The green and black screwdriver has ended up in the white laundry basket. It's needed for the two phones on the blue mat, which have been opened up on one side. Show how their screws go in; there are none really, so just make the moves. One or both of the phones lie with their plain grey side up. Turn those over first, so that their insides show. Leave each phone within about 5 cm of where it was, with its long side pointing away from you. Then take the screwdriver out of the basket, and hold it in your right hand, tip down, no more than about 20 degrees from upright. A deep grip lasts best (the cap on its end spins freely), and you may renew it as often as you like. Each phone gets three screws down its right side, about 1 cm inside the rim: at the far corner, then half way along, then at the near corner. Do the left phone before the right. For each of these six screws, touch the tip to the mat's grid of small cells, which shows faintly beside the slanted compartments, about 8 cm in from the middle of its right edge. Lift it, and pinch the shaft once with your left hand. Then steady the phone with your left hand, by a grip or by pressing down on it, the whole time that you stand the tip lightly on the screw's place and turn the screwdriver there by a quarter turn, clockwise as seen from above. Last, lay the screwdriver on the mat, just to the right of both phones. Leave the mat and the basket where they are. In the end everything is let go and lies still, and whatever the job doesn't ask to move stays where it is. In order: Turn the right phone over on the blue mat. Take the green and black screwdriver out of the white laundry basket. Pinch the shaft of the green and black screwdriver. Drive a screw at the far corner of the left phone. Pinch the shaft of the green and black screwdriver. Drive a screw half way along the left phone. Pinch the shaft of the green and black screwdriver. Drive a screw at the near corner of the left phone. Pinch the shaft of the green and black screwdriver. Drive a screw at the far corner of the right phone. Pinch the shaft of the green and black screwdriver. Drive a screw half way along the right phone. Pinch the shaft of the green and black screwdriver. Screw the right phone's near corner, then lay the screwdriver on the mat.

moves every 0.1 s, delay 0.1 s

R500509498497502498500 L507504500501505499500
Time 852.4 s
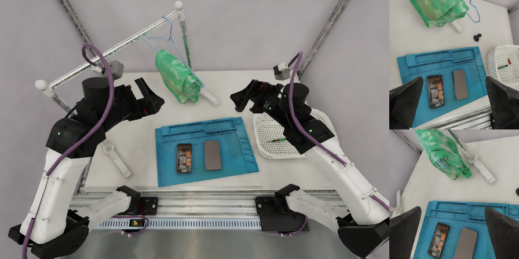C561 R541631363454523586582548531091 L465621349532543584588454490090

R499518496494504495500 L514508501503510498500
R496537489489507490500 L526519500505519497500
R491553483484508486500 L534523500508526495500
R485569476479510483500 L539530500510531494500
R484580473475511481500 L541533501511533494500
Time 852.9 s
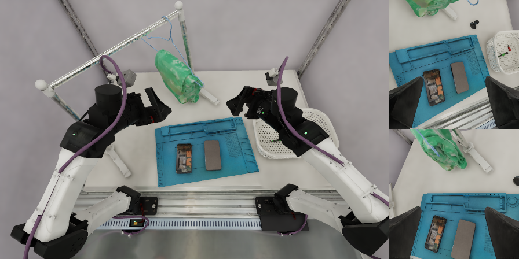C561 R537642358460537584588542524091 L472636348547546575584452477090

R481586468473512480500 L539533502510531494500
R480588466473512479500 L535531502509529494500
R479585465474511480500 L524522503506520496500
R478580465475509481500 L514519504503512498500
R479570472480508484500 L507507504503506499500
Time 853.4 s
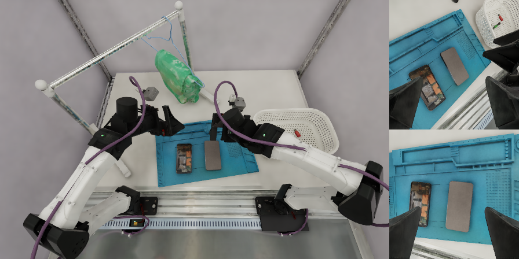C561 R524675344478572565597522509091 L482654348567545559573448457090

R476560478484506488500 L504499503504504499500
R476553489492505495500 L503494503505503499500
R477551498498503500500 L503494503504503499500
R486540501501502502500 L502495503504503499500
R495534501501501500500 L502495502504503499500
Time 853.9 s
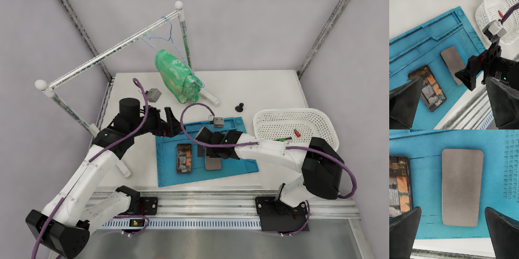C561 R517700338490584553599510504091 L482655348568545558573448455090

R500519499501501499500 L502495502503502499500
R501509498501501499500 L501497502
R503505498
R503504498
R503504498
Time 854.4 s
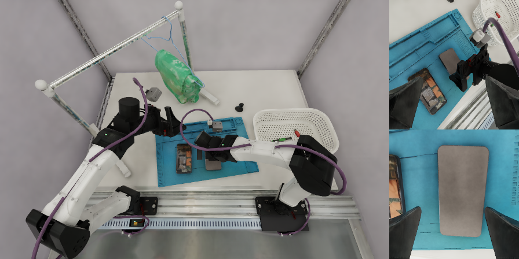C561 R517704338490584553599510503091 L483654349569542558571449452090

R502503498
R502503498
R502503498
R502502498
R502502499
R502501500
hold
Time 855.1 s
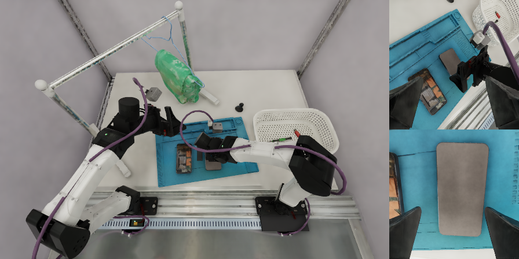C561 R517705338491584553600509503091 L483654349569542558571449452090

hold
hold
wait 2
R501504499499500498500
R502507499498500497500
R503514498497500495500
